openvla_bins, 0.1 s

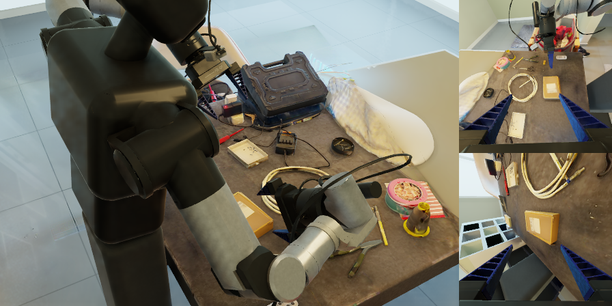R 98 149 1245, -47 11 87, 38 92 9, 101. L 3 -122 1282, 60 80 -3, -73 54 -42, 102. Camera 1019, 0 -77 -63

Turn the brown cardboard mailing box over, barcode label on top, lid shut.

127 129 130 128 128 129 255 128 128 128 128 128 128 255
